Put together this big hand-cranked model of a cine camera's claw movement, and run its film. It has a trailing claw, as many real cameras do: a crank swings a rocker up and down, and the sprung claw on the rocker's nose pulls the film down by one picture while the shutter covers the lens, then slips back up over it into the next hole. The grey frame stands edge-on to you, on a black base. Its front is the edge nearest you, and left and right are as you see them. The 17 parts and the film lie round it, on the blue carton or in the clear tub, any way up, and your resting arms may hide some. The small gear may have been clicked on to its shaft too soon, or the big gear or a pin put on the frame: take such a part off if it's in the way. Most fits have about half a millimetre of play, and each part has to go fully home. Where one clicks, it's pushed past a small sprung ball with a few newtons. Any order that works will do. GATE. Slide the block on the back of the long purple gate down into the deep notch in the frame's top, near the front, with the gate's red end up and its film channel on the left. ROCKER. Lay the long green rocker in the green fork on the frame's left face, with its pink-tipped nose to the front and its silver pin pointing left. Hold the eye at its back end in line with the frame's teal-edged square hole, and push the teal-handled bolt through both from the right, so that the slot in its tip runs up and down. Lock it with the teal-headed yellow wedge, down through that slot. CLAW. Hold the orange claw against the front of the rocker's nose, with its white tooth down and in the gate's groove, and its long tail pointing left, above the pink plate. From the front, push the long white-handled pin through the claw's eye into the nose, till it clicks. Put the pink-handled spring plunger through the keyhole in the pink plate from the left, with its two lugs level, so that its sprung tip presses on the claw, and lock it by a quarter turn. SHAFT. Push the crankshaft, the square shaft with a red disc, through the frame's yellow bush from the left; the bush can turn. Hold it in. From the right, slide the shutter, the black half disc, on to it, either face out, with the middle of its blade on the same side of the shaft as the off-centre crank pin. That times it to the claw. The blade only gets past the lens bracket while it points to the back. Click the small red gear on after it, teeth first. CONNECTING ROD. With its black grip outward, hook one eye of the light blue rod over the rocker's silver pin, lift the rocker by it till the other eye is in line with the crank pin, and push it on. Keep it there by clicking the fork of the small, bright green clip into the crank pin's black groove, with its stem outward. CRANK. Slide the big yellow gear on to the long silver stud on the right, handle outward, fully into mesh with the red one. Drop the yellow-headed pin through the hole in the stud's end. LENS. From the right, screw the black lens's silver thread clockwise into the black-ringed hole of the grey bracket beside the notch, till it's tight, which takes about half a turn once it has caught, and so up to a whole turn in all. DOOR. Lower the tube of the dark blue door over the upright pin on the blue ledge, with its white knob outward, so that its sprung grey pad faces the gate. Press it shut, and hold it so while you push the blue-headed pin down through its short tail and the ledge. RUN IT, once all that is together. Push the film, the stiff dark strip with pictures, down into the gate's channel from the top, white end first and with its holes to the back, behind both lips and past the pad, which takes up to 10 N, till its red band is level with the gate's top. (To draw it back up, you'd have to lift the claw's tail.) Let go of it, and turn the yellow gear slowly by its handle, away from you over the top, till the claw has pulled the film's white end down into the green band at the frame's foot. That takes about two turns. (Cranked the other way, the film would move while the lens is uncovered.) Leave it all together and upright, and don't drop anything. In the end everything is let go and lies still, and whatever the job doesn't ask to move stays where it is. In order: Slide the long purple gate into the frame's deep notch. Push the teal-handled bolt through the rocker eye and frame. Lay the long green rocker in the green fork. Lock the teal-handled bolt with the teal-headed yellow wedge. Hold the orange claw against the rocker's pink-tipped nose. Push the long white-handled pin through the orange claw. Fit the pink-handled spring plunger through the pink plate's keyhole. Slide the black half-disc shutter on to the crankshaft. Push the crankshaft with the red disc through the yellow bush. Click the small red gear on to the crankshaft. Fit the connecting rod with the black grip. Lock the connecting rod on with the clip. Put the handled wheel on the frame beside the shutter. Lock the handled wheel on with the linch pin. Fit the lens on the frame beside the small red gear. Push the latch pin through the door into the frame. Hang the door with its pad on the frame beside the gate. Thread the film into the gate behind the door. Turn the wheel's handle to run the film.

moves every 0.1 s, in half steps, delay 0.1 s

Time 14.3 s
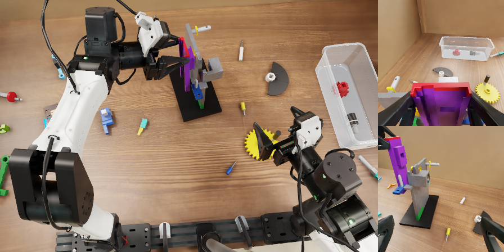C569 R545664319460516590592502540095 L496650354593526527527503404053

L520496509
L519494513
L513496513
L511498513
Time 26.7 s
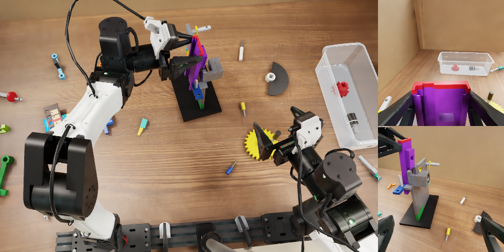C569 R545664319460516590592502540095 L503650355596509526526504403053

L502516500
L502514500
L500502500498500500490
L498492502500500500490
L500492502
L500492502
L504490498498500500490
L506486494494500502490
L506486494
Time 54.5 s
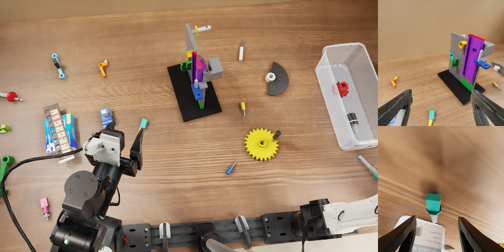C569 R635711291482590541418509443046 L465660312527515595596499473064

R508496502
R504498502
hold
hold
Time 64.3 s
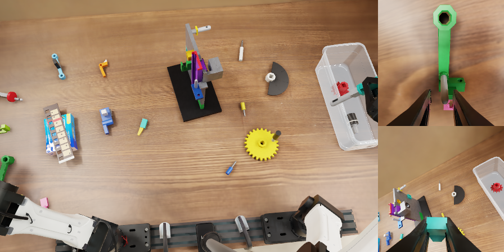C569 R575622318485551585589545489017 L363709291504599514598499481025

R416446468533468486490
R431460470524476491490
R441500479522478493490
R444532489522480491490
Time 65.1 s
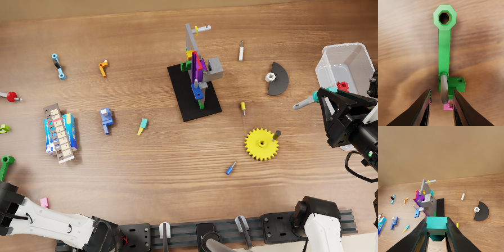C569 R555626314464532588591530527017 L363709291504599514598499481025

R490572505517504487490
R496570506517506487490
R499570510517508487490
R495568510519506487490
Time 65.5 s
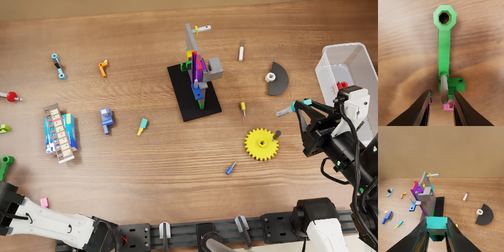C569 R550641316461527588591522534017 L363709291504599514598499481025

R495566510521504485490
R497560510521504485490
R504536506517504487490
R502526504515504489490
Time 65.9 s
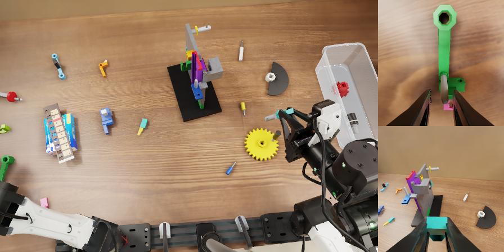C569 R547655317460524589592513538017 L363709291504599514598499481025

R502518504516502491490
R500520504515500491490
R502516504512502493490
R498506502512500493490
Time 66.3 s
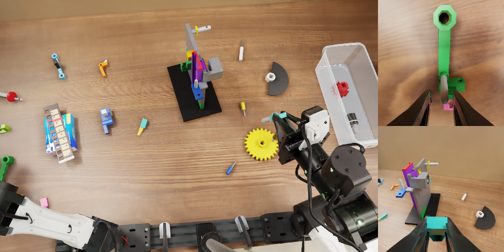C569 R546661318460521589592508539017 L363709291504599514598499481025

R500500500512500495490
R502498500510502497490
R502498500510502497490
R502498502510500497490
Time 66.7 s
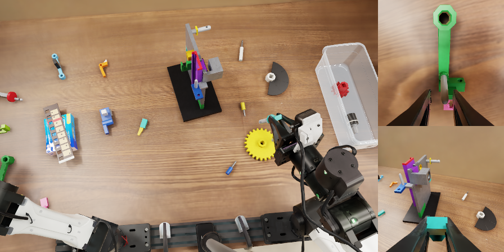C569 R544664319459520589591505541017 L363709291504599514598499481025

R504496502512502497490
R504490500510502499490
R506486498508502498490
R506482498508502500490
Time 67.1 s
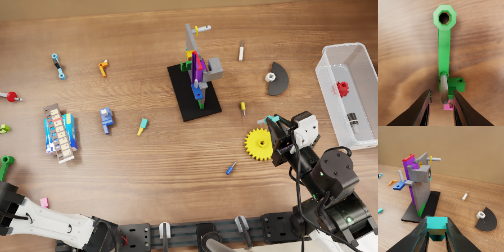C569 R544666319459520589591503541017 L363709291504599514598499481025

R506480498508502500490
R506482500508502500490
R506482500508502500490
R504484500506502500490
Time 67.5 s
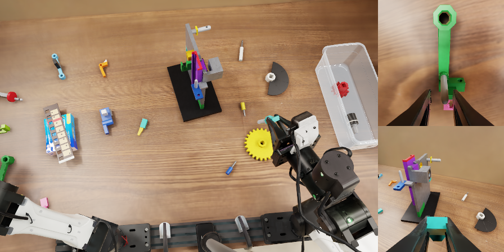C569 R544665319459518589591502541017 L363709291504599514598499481025

R502488498
R502490500
R504490500
R502492500
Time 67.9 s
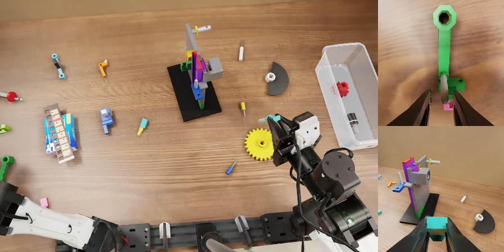C569 R544665319460518590591501541017 L363709291504599514598499481025

R500492500
R500492500
R502492500
R500494500
R498494498
R500494498
R502494500
R500494500
R498496498
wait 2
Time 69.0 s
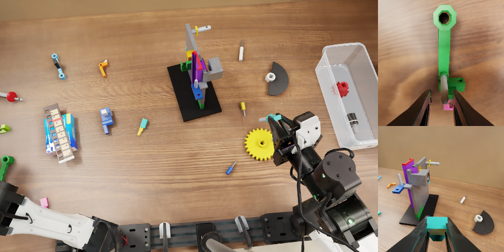C569 R545664319460517590591501540017 L363709291504599514598499481025

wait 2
L504516506
L507528510498502502500
L513536511
L520542507
L520542503
L518538499
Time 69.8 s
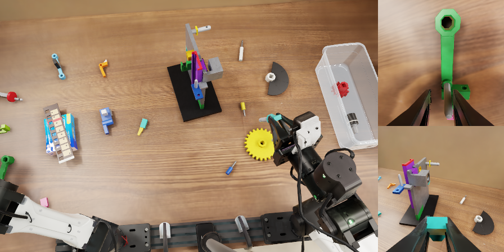C569 R545664319460516590591501540017 L362712293502599514598501479025

L518532499
L518530499
L518530501
L518532501
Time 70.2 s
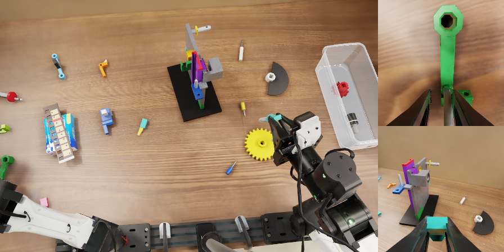C569 R545664319460516590591501540017 L362715293502599514598501479025

L518532501
L518526499
L518522499
L518522499
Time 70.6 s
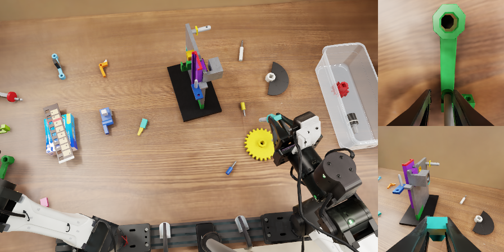C569 R545664319460516590591501540017 L362716293502599514598501479025

L518522499
L518522499
L518522499
L518520499
L518520499
L518520499498498496475
L518520499498498496475
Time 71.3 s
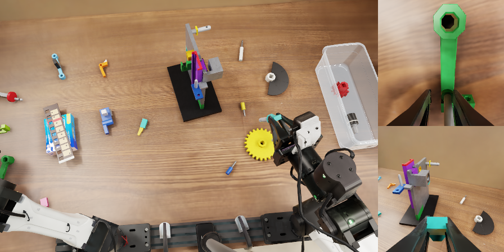C569 R545664319460516590591501540017 L363716294502599514598501480007

L514520497498498498493
L516522497496500496493
L518522497496500496493
L516522497
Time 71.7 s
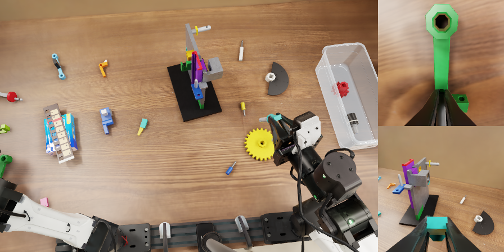C569 R545664319460516590592501540017 L362716294501599514598502480007

L516522495
L516522497
L516522497
L516522495
L516522495
L516522497
L516522497
L512508493
L509494490500498498494
L506468498
L506442506502498500494
L502432536512492501493
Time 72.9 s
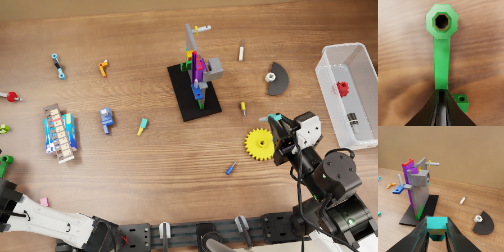C569 R545664319460516590592501540017 L365715293506599512598497480007

L490424570522486507493
L497424588530482506493
L507430596534478504493
L509434599536474502493
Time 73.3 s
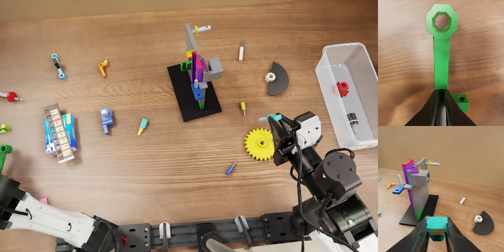C569 R545664319460516590592501540017 L366710302505598520599498486007

L507436600536474500493
L509438601538474498493
L509438603538472498493
L511436603538474498493
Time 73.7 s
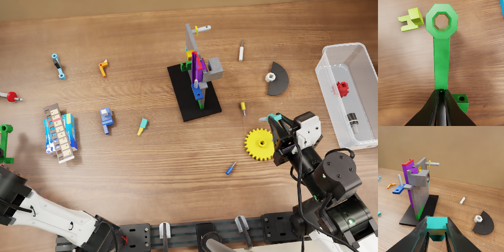C569 R545664319460516590592501540017 L367707317502594533600498497007

L527438598534476492493
L539440590533478486493
L546444586533480484493
L562448569525486479493
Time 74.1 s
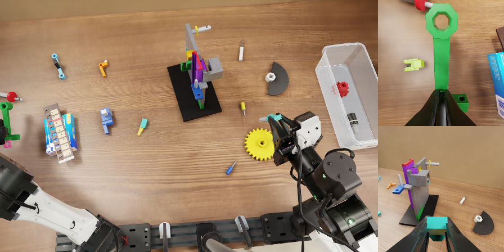C569 R545664319460516590592501540017 L370702332502589546600495507007

L583456550519494473493
L594460541516498469493
L601464531512502467493
L601464527510506466493
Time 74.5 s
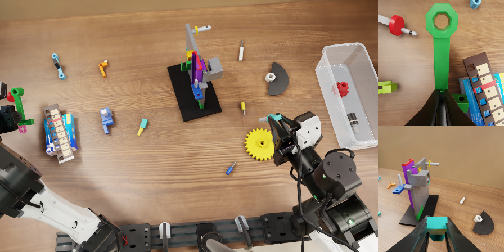C569 R545664319460516590592501540017 L382700339513586550598481508007

L603464525510508466493
L571466518511506479493
L573466518511506477493
L581464516509506474493
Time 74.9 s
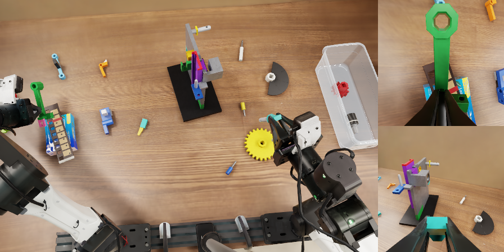C569 R545664319460516590592501540017 L393699342526583550595468504007

L599464521508508470493
L577466516509506476493
L575466516509506474493
L581464514507506472493
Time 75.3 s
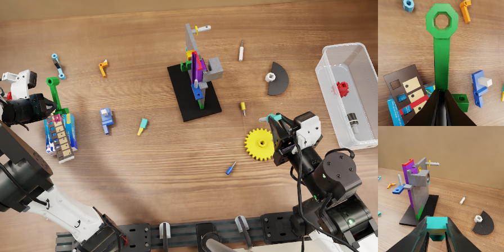C569 R545664319460516590592501540017 L404698345538579549590457500007

L599464517508508468493
L575466512507506474493
L575466512507506474493
L579464514507506472493
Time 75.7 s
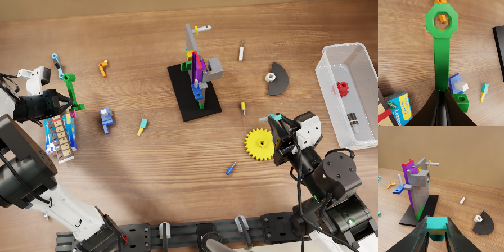C569 R545664319460516590592501540017 L415697348549573547584446497007

L599466515508510466493
L576468510507506472493
L573466512507506472493
L577466516508506470493
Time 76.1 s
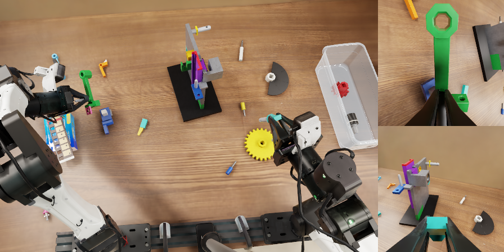C569 R545664319460516590592501540017 L426696350560567545577436494007

L595466519508508466493
L571472512505506472493
L572472508504506470493
L577472512504506468493
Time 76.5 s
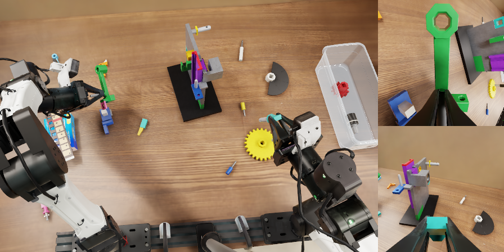C569 R545664319460516590592501540017 L437694353568559543569428489007

L595474515504510462493
L574478506500506468493
L570480504498506466493
L576482506498508464493
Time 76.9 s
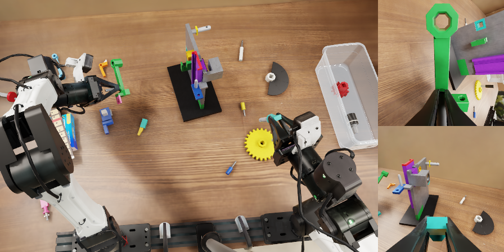C569 R545664319460516590592501540018 L448692357576549542560421485007

L594482509496510460493
L572486500492508468493
L570486496488508465493
L576484502492510464493
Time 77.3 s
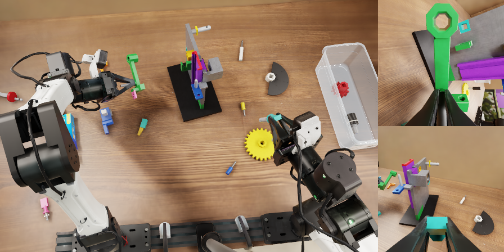C569 R545664319460516590592501540018 L459691360583539539549415480007

L578486500490510463493
L583488492484512463493
L579488492482512463493
L577490492480512463493
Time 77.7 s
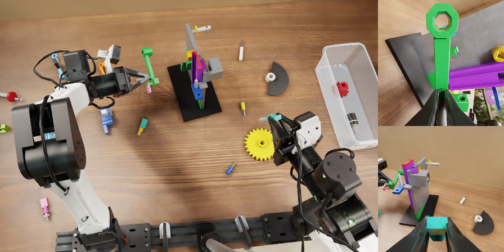C569 R545664319460516590592501540018 L471689364589525537537411472007

L575496488476512465493
L567500485470512466493
L563502485468512470493
L541504484469510478493
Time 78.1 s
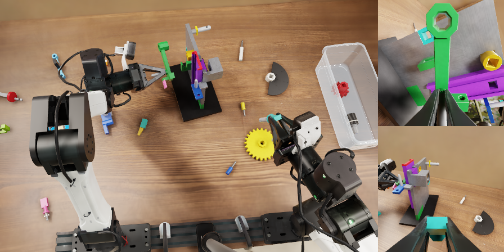C569 R545664319460516590592501540018 L482687366594512532522408469007

L537506486471510480493
L533500490481508483493
L535502490483508485493
L529506489481508489493
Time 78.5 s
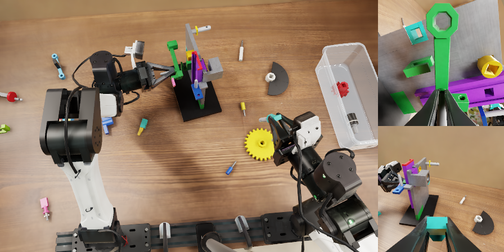C569 R545664319460516590592501540018 L487687366596506529514405473007

L522504491484506491493
L518500495490504491493
L520496497492504492493
L520498497492504492493
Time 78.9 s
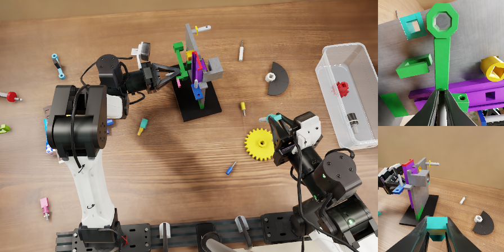C569 R545664319460516590592501540018 L490688366596502527509403477008

L520496501492504494493
L516494503494502494493
L510490505
L506488506
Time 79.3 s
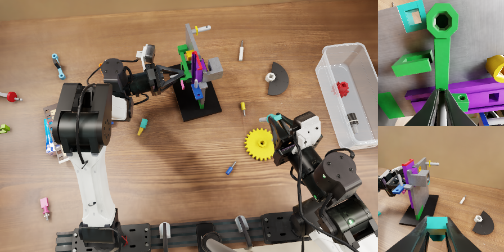C569 R545664319460516590592501540018 L493689365597500525505402481008

L504488506
L504488506
L504488506
L504490506
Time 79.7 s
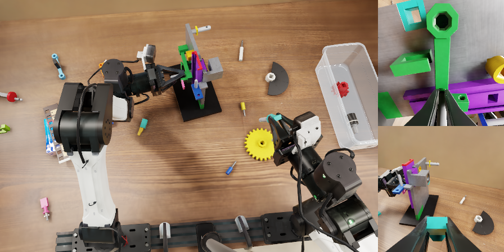C569 R545664319460516590592501540018 L493689365597500525505402481008

L502492506
L502494504
L502496502
hold
